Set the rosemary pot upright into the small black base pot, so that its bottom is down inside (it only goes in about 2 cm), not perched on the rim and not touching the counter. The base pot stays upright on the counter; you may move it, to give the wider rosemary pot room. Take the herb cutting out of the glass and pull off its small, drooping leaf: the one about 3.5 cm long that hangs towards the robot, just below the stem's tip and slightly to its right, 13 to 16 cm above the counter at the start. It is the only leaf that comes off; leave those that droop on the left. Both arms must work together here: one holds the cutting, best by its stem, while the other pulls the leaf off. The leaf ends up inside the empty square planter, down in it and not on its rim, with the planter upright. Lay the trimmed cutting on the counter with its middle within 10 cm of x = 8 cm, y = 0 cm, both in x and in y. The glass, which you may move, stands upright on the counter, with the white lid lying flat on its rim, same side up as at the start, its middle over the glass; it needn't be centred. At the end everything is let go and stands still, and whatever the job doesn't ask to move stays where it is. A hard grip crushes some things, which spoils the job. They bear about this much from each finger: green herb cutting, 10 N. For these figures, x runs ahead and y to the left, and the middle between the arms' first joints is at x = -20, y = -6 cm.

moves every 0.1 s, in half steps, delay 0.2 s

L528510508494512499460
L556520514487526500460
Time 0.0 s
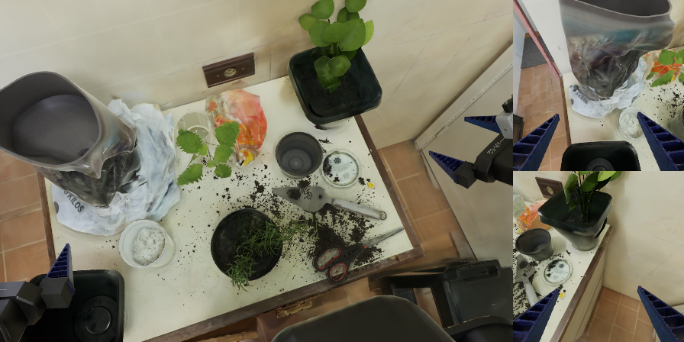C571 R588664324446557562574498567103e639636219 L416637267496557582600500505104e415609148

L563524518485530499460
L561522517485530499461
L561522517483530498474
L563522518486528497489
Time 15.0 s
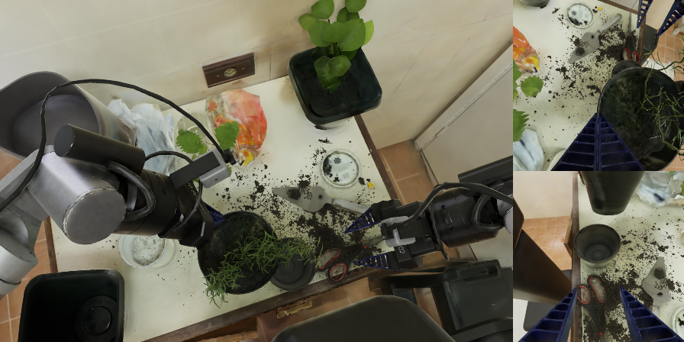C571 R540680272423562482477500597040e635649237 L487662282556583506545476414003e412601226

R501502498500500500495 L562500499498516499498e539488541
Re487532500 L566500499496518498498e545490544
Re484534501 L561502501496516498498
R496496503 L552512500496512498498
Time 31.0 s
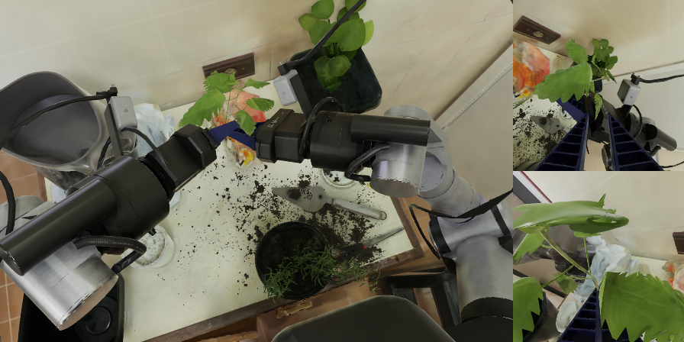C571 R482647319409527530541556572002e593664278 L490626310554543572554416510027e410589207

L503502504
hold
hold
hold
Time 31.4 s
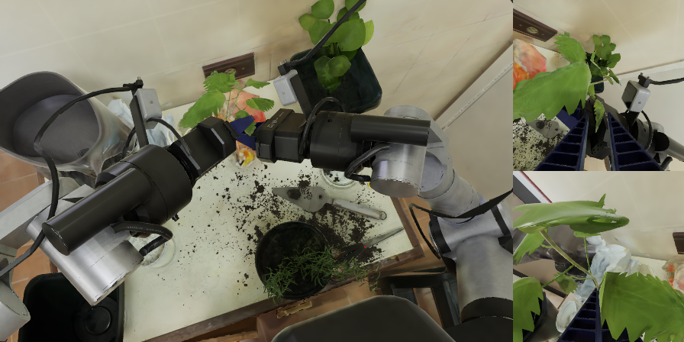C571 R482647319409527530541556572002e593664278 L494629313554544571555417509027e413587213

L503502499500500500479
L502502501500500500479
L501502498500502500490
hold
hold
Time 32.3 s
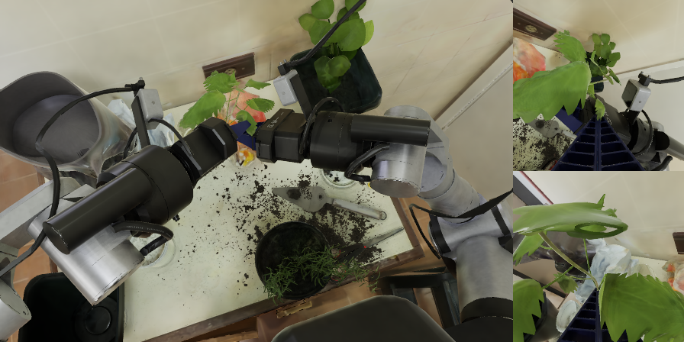C571 R482647318409527530541556572002e593664278 L494629313555544571555417509003e413587213

L515462485
L516462483
L511462479
L508462477
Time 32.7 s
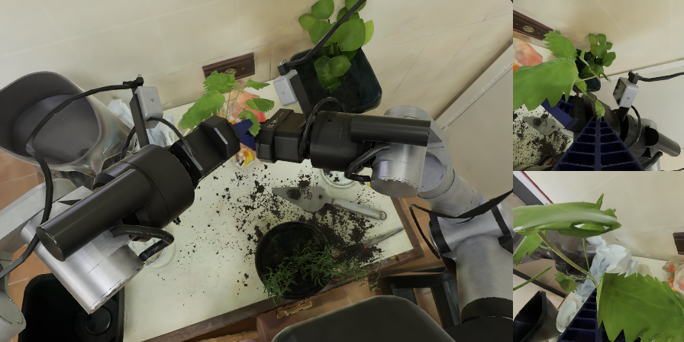C571 R482647318409527530541556572002e593664278 L496624311555544571555417510002e413586211

L497454462
L486448450
L492466468
L501490489
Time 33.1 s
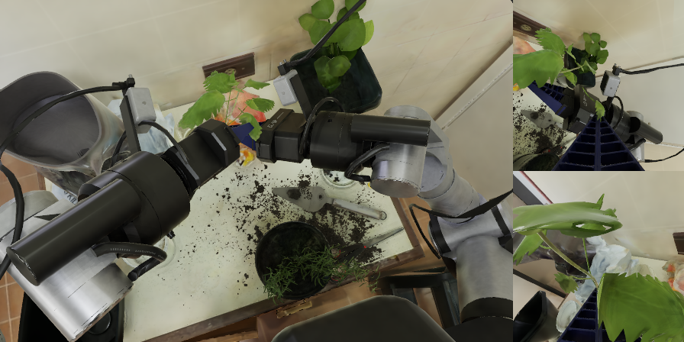C571 R482647318409527530541556572002e593664278 L495616305555545571555417510002e412585207

L504502497
L504502497
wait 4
L496504498501500503500e499500497
L478514495502500510500e494506490
L451528490501500519500e488512480
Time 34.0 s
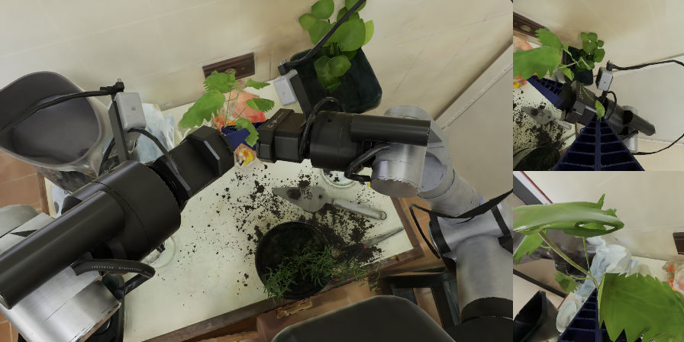C571 R482647318409527530541556572002e593664278 L495613302555544571555417509002e411586203

L429542485499500527500e484518471
L411556476497500535500e481522463
L397566464497502539500e479528455
L388574452494504542500e480532449
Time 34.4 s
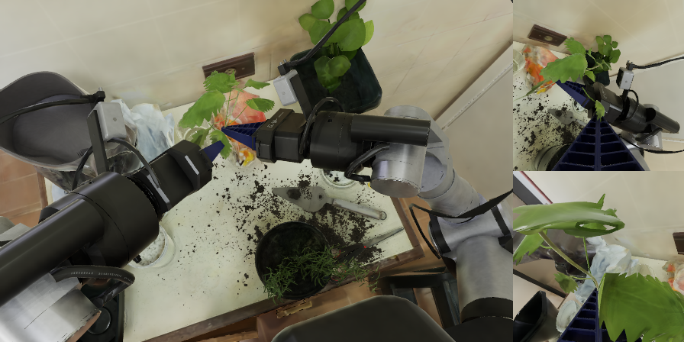C571 R482647318409527530541556572002e593664278 L483620299547552571568428508002e408589199

L381580439487506545500e482534445
L381582426485510546500e485536442
L383580413484514543500e488540437
L389578403478516541500e493542437
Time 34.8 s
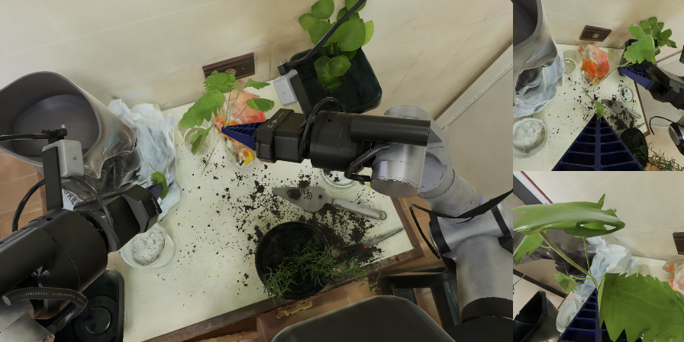C571 R482647318409527530541556572002e593664278 L459636288530569565589455507002e405595188

L400574395476516537500e498540440
L411568390476518533500e501538442
L425562390474520527500e504536446
L437552397474518523500e506532454
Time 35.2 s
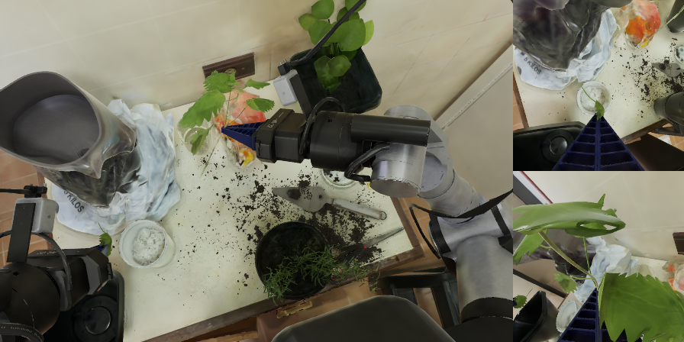C571 R482647318409527530541556572002e593664278 L436652266514585550599484499002e403604175

L449542408475516516500e507528461
L464534422480514512500e508522468
L475524441486510509500e507516474
L487514466491506504500e504510484
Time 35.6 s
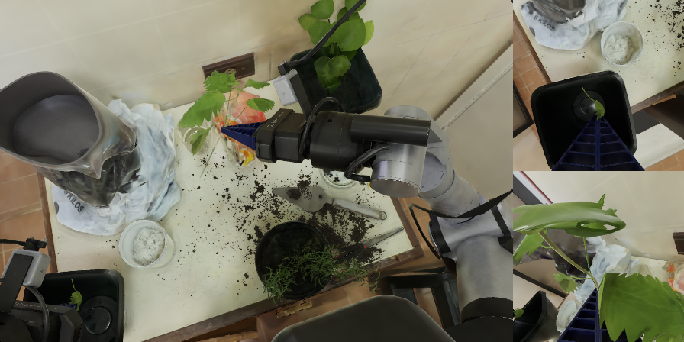C571 R482647318409527530541556572002e593664278 L424662246506594532599498486002e404610166

L495504488e502504496
L497502496
hold
hold
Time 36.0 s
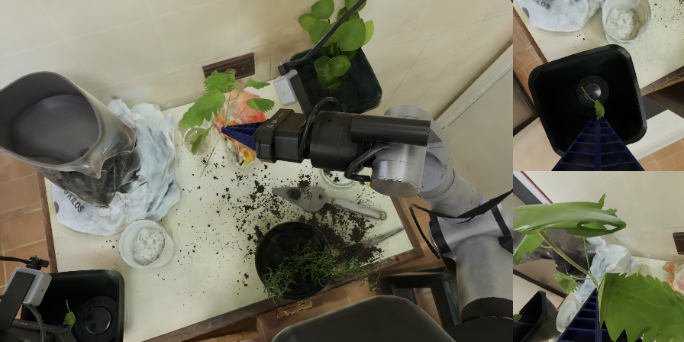C571 R482647318409527530541556572002e593664278 L422664239505596527598500482002e405612163

hold
L495516504e500500500
L487556516499496502500e500500500
L486602518e499500502
L497634505e500498500
L511638488e501498498
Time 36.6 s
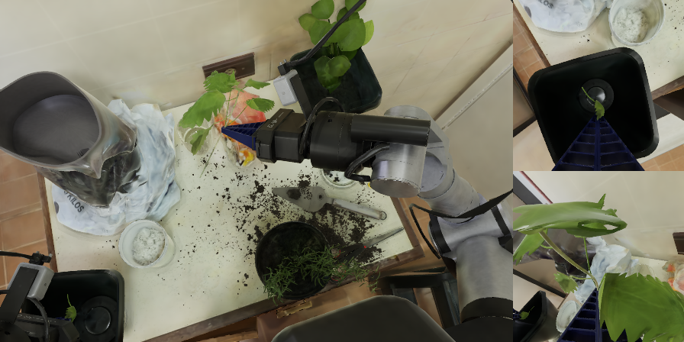C571 R482647318409527530541556572002e593664278 L419672242503596528599501484002e405612163

L525616475497504496500e500498500
L525574479497506496500e500500500
L514530487e499500502
L504506497
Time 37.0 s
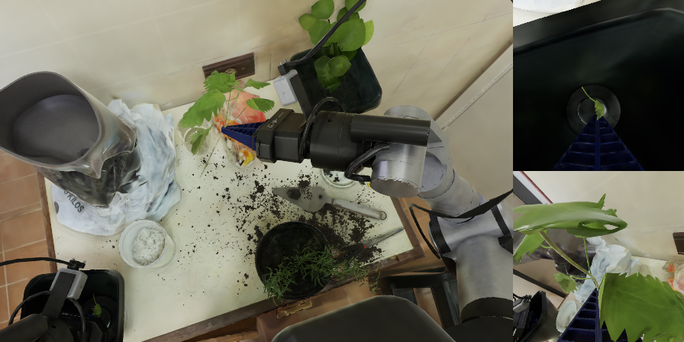C571 R482647318409527530541556572002e593664278 L421696241504596528599501483002e405612162

hold
hold
hold
L502500501500500500519
L502500501500500500519
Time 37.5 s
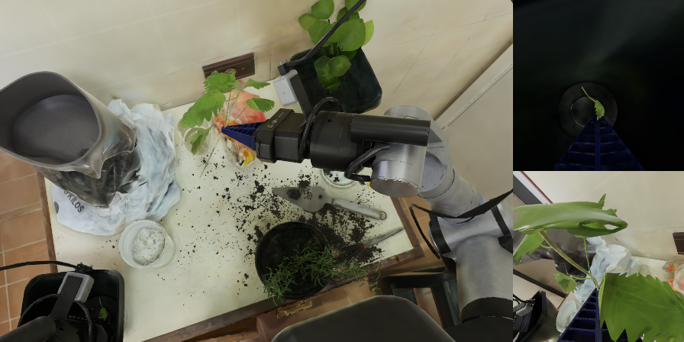C571 R482647318409527530541556572002e593664278 L422699240505596527598500482002e405612163

L500500500500500500510
hold
hold
hold
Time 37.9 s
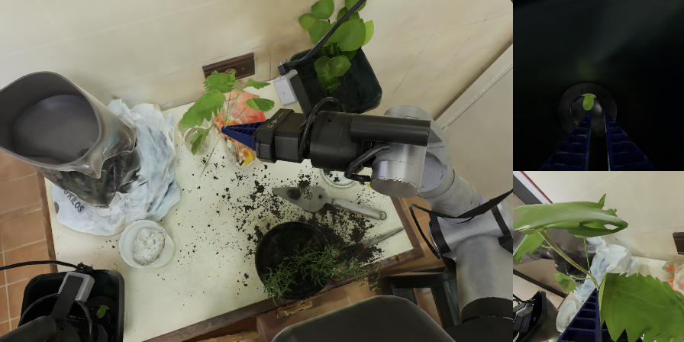C571 R482647318409527530541556572002e593664278 L422699240505596527598500482020e405612163

hold
L500454500
L500408500
L496388507
L496388507
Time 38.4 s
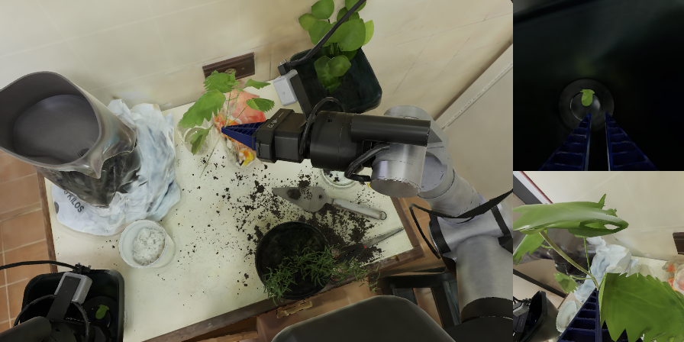C571 R482647318409527530541556572002e593664278 L422693239506597525598499482020e405612162

L496388507
L494388506
L496434507
L496480507
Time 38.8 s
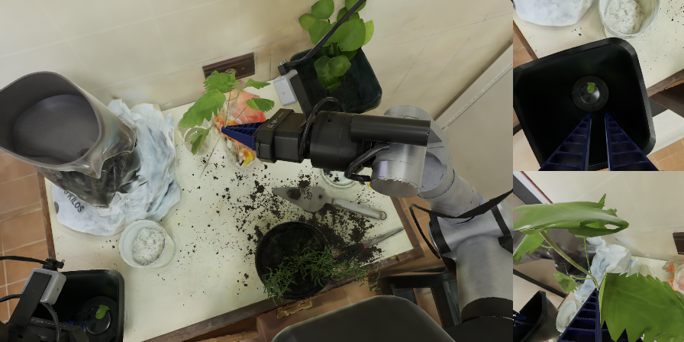C571 R482647318409527530541556572002e593664278 L422670239505596526598499482020e405612162

hold
hold
R497520496493498496500e498504499
R489570483475492491500e491512495
R478628457454482485500e481524488
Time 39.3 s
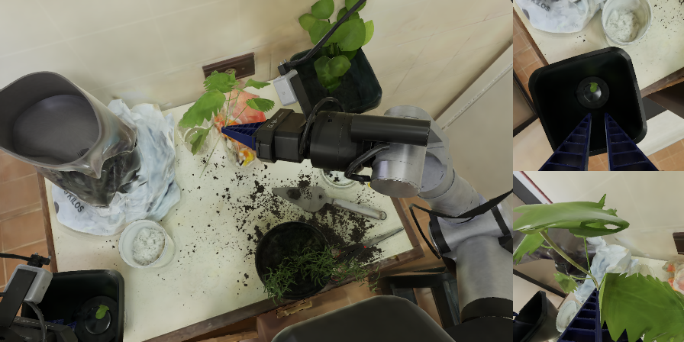C571 R482648319409528530541557572002e592665278 L422664240505596527598500482020e405611163

R478670427438474481500e475532482
R481676399426468481500e471536478
R488662378422466486500e467536476
R493632372425470492500e470536475
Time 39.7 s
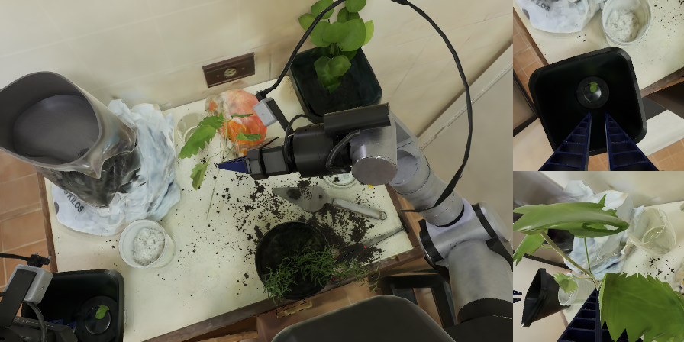C571 R478675307410544502538575554002e589669275 L422664240505596527598500482020e405611163

R499598382435476495500e473530474
R500564407449482498500e476522481
R500534444469488499500e485514490
R501514478487496500500e493506496
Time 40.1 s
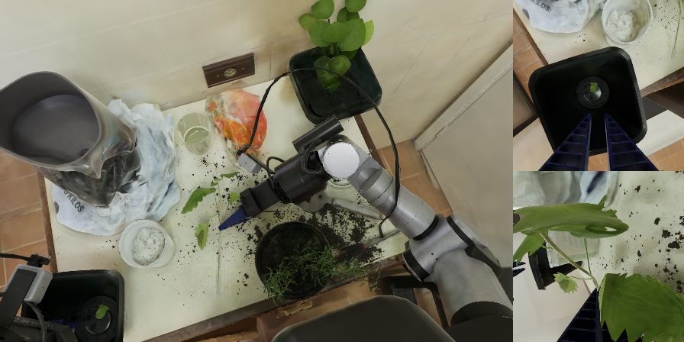C571 R477699282416539462534592519002e583676271 L422664240505596527598500482020e405611163

R498502495
R497500496
hold
hold
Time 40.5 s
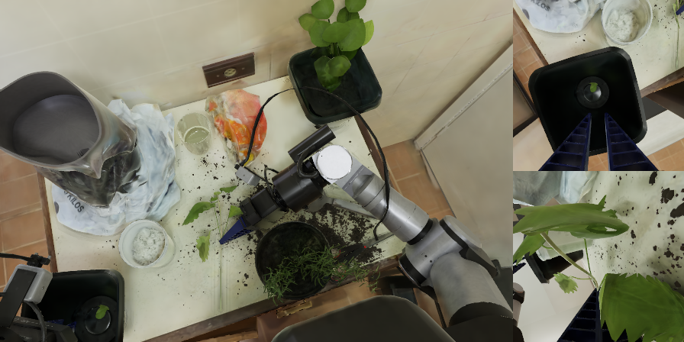C571 R477702277417535456534593510002e582677270 L422664240505596527598500482020e405611163

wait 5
R500498500500500500518
R500498500500500500518
R500500500500500500511
hold
hold
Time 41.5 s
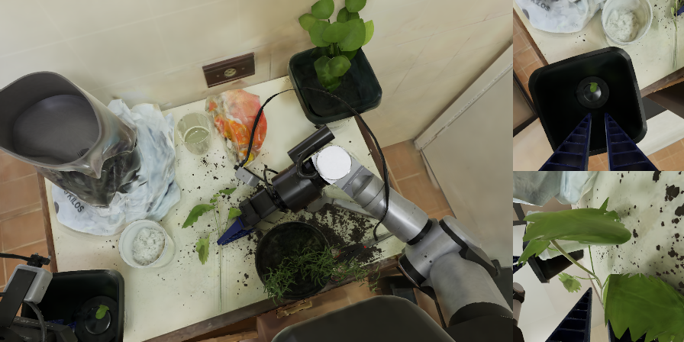C571 R477702277417535456534593510019e582677269 L422664240505596527598500482020e405611163

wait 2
R525484513
R549466526
R561460539
R560460536
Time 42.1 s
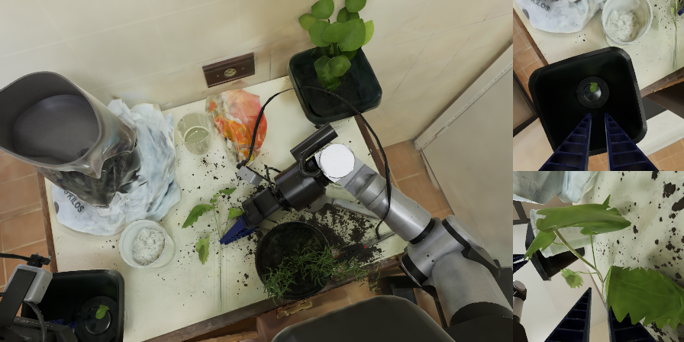C571 R480699278418535455534594510020e584676270 L422664240505596527598500482020e405611163

R561460535
R559460534
R533476522
R510492510
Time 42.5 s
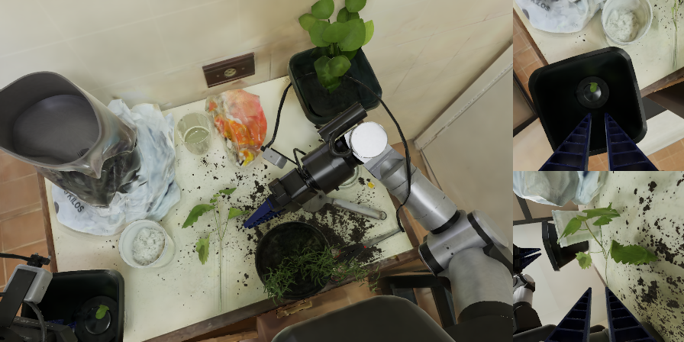C571 R493691285418535455534594510020e591672272 L422664240505596527598500482020e405611163

hold
hold
R504500505504498500500e502498501
R512502511512498502500e507498499
R523504521525498504500e514498496
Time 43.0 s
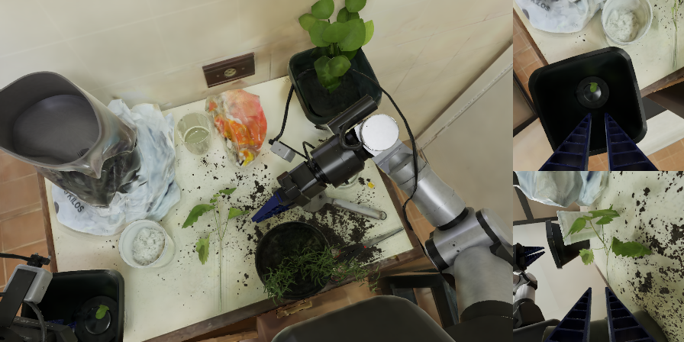C571 R495690287418535455534593511020e593670273 L422664240505596527598500482020e405611163

R537508529534496504500e520498492
R546510538543496505500e525496491
R555512545550494504500e531496489
R565512548555492502500e532494487
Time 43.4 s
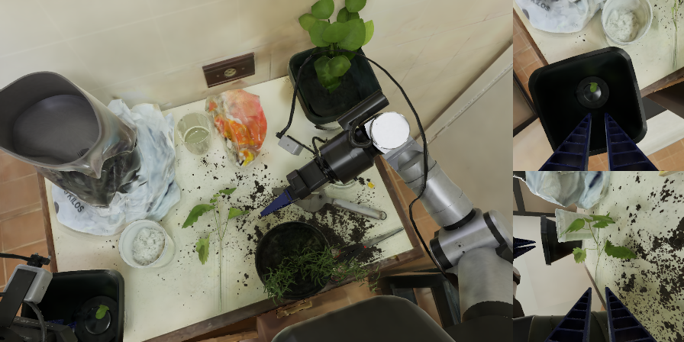C571 R501691291418541461530590531020e596670272 L422664240505596527598500482020e405611163

R573510555559490500500e535494485
R581510557561488496500e535492485
R585506557560486493500e536490483
R588504556559486491500e534490482
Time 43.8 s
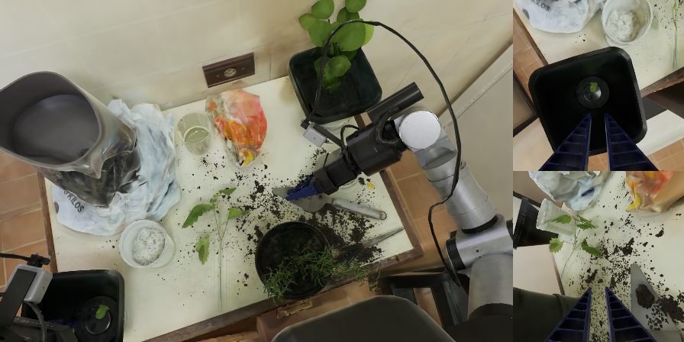C571 R515694302420554475526569568020e602669269 L422664240505596527598500482020e405611163

R589500554557486487500e533490481
R587498549551486484500e529490484
R581494543546486481500e528488485
R573492537539488482500e525490486
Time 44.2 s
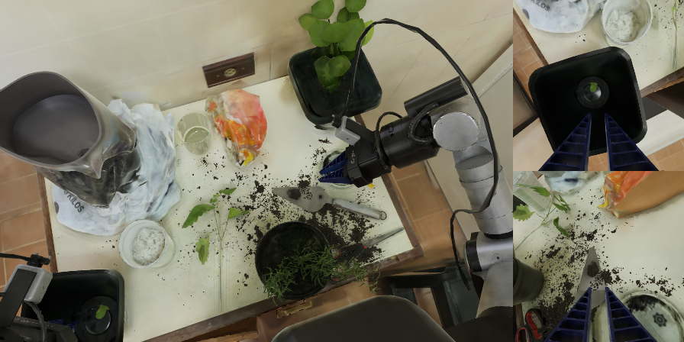C571 R533695314426567493520532593020e609667266 L422664240505596527598500482020e405611163

R562490528531490485500e520492488
R548494521522494489500e515494490
R527496512513496493500e508496493
R512498504506498497500e504498497
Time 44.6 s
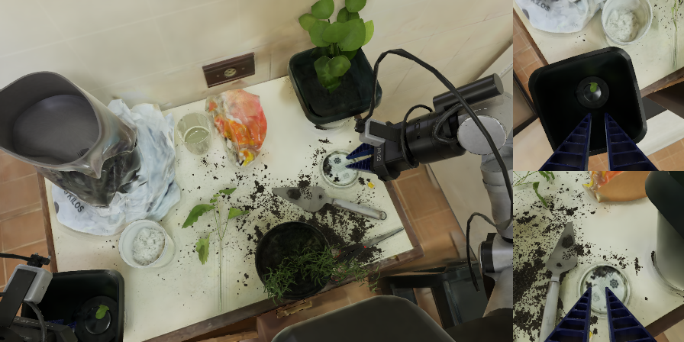C571 R548694321435576507513502599020e613665263 L422664240505596527598500482020e405611163

R504498502
hold
hold
hold
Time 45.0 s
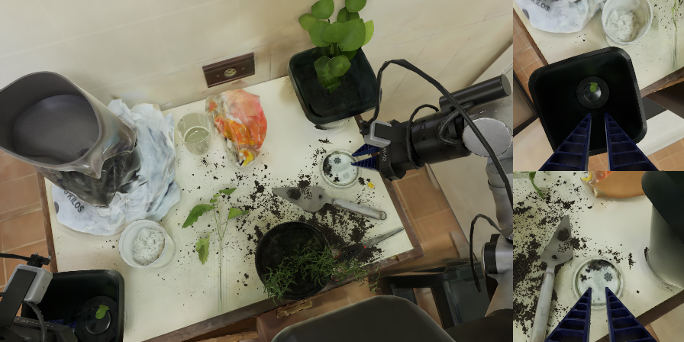C571 R549693322436577508512500599020e614664263 L422664240505596527598500482020e405611163

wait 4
R500506500500500500540
R497514501500500500540
R492534498497500501540e515494490
R487546495497500501540e515494488
R494546494496500498537
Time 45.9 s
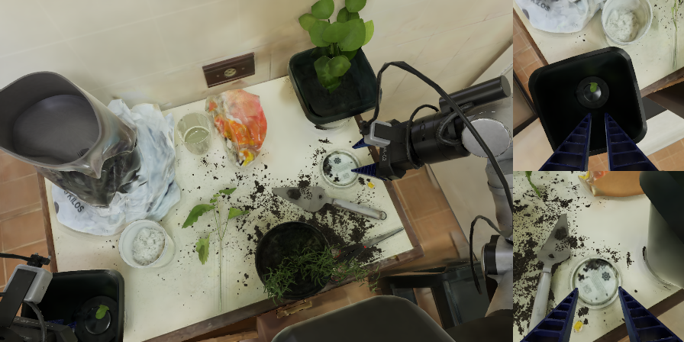C571 R548696322436576509512499599066e615665262 L422664240505596527598500482020e405611163

R495526497498500499520
R493520496500500500506
R493522496
R491522495e504500497
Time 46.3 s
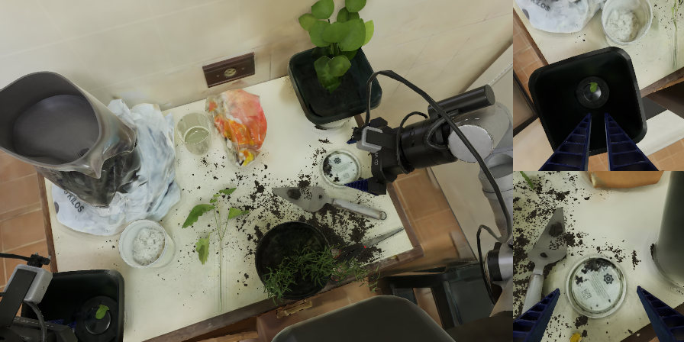C571 R548702322436577509512499599102e616664261 L422664240505596527598500482020e405611163

R493518496e504496500
R497518496
R497516496
R496514498
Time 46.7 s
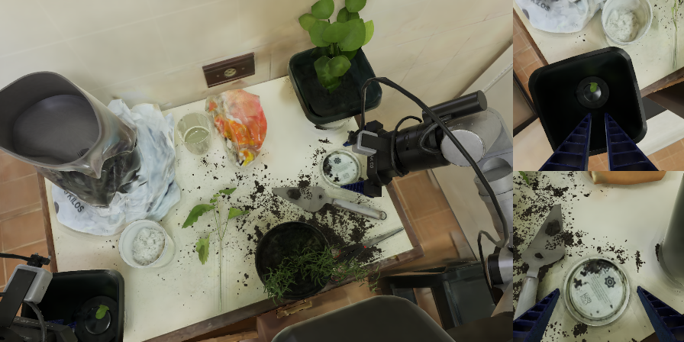C571 R546705322436577509512499599102e616665260 L422664240505596527598500482020e405611163

R495514497
R495514497
R496510495
R497506496
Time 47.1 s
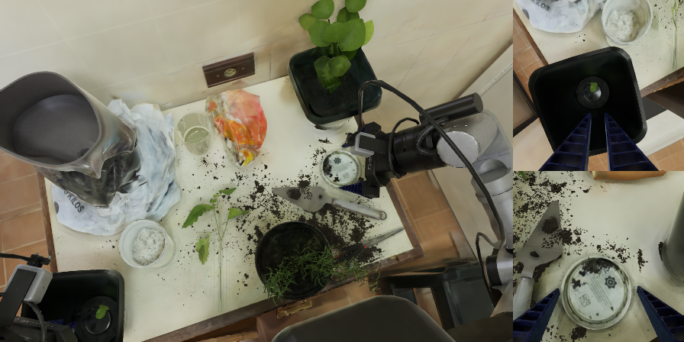C571 R546707322436577509512499599102e616666259 L422664240505596527598500482020e405611163

R497504496
R497504496
R497504496
R497502496
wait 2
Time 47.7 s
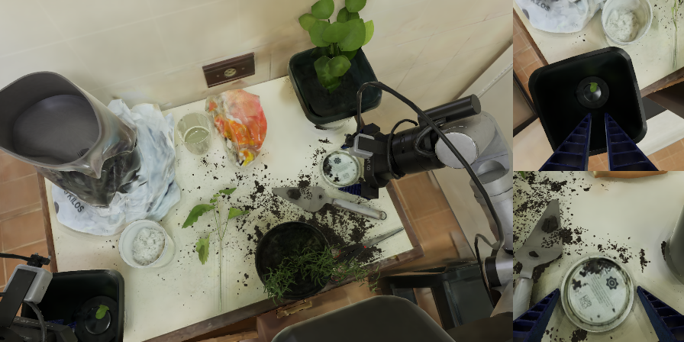C571 R546708322436577509512499599102e616666259 L422664240505596527598500482020e405611163

R500502500497500501480
R500500500497500501480
R500500500500500500489
R500500500500500500492
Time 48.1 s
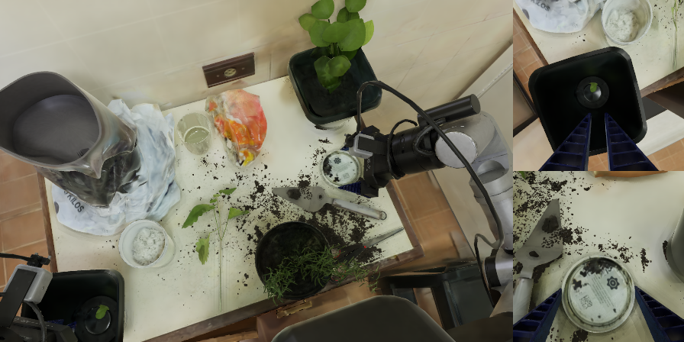C571 R546709322436577508512500599092e615666259 L422664240505596527598500482020e405611163

R500500500500500500492
R500500500500500500492
R469470490
R438442481
R424428478
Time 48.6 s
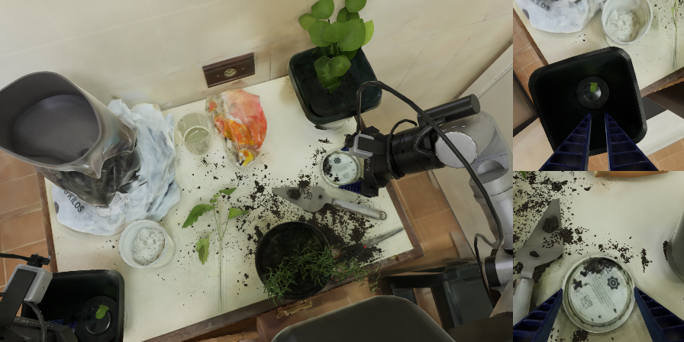C571 R545708321436577508513501599091e615666260 L422664240505596527598500482020e405611163

R426430477
R425430476
R425430476
R425430476
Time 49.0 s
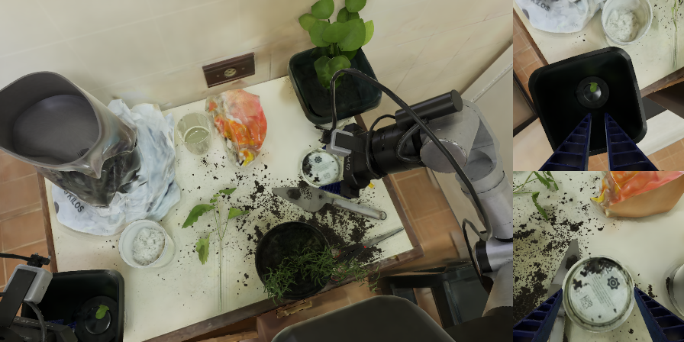C571 R530694317436577508513501599091e611663267 L422664240505596527598500482020e405611163

R425430476e466454555
R456458486e487464534
R490488497
hold
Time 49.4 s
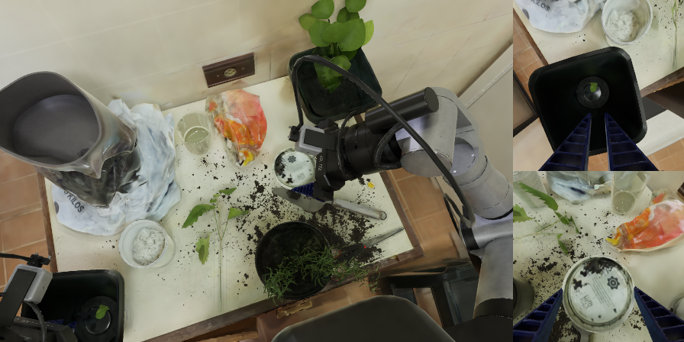C571 R515680312436576508513501599091e604658277 L422664240505596527598500482020e405611163

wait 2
R494500506e495498504
R471498516495502504490e479498514
R438496531493506510490e457494525
R414496543491508509490e437488537
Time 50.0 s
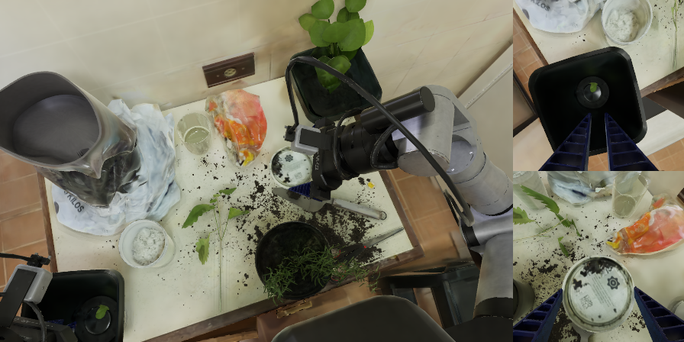C571 R513680313436576508512501599090e602656279 L422664240505596527598500482020e405611163

R395500549489506508490e418480543
R382502551491508504490e408470542
R382508553496510500490e401462538
R385508550500510496490e400454531
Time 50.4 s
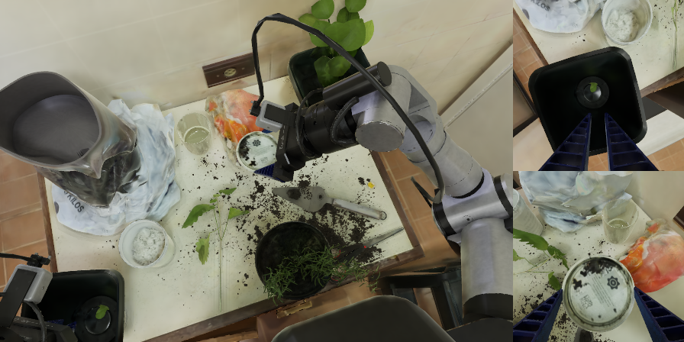C571 R495679322432573506518508598090e588653286 L422664240505596527598500482020e405611163

R400510549504510493490e404448524
R415506545509508491490e413448515
R435504542510508490490e425454505
R454500535509508491490e443464501
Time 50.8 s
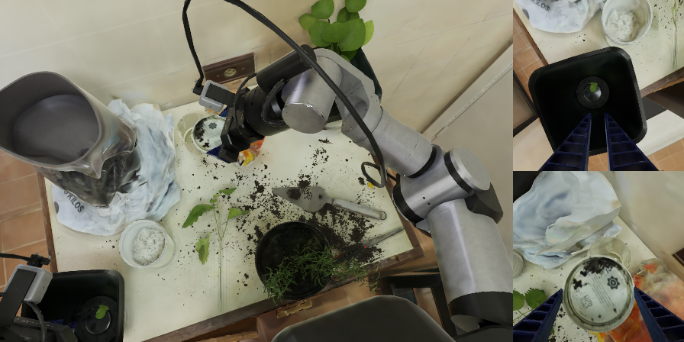C571 R472681332434575512525507597090e569644292 L422664240505596527598500482020e405611163

R474498523506506497490e469478499
R491498509e489492499
hold
hold
